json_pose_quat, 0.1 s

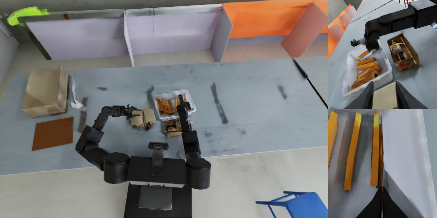R 606 -183 72, 56 -27 -78, 17 -89 43, 1. L 424 159 252, 17 -94 -30, -92 -4 -39, 29. Camera -170 -38 1333, 51 3 -86, 6 -100 1
{"right": {"position": [0.606, -0.183, 0.072], "rotation": [0.186, 0.933, 0.145, 0.271], "gripper": 0.001}, "left": {"position": [0.424, 0.159, 0.252], "rotation": [0.274, 0.498, -0.635, 0.523], "gripper": 0.029}}

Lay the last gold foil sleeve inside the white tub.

{"right": {"position": [0.607, -0.182, 0.070], "rotation": [0.180, 0.935, 0.146, 0.269], "gripper": 0.000}, "left": {"gripper": 0.030}}
